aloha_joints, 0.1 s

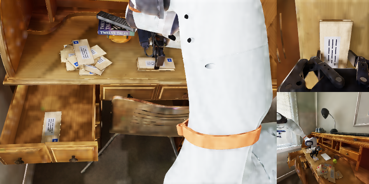R joints 8 42 -23 -108 26 144 70, 604 -157 20, 0 0 -100, 97 -22 0, 69. Camera -70 233 713, 58 -29 -76, -32 -94 11
[0.144, 0.733, -0.403, -1.889, 0.461, 2.511, 1.224, 0.79]

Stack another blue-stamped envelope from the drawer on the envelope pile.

[0.140, 0.743, -0.398, -1.882, 0.464, 2.516, 1.222, 0.46]
